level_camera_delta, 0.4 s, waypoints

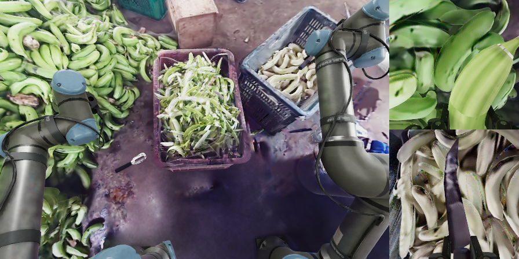R 555 668 580, -1 98 22, 67 17 -72, 24. L -485 673 235, -52 84 -12, 57 24 -78, 42. Camera 925, 3 95 32, 100 -3 0

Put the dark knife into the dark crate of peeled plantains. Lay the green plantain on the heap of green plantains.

R522521503498509502476 L500500500500500500461
